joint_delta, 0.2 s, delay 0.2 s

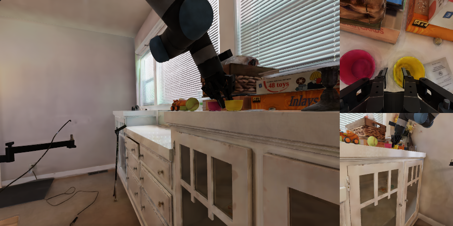R joints -200 -49 94 -161 -92 -15, 755 -138 32, 40 -18 -90, -12 -98 15, 25. Camera 233 -449 14, 65 76 -3, 76 -65 -3

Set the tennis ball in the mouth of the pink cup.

R501463519518499501501
